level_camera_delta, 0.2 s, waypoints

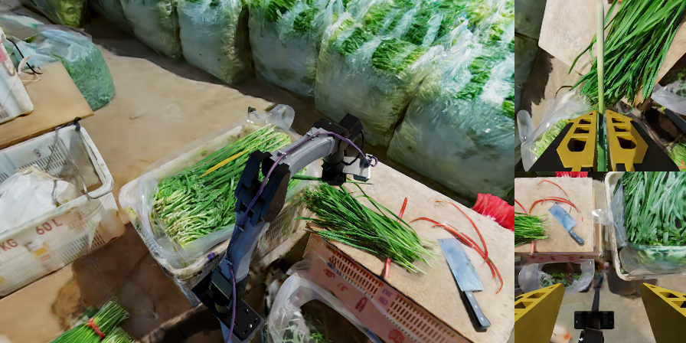R 574 604 131, 32 88 35, 74 0 -68, 93. L 241 750 677, 27 94 22, -19 27 -94, 7. Camera 929, 0 73 69, 100 0 0

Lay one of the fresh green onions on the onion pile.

L563525465504529507498
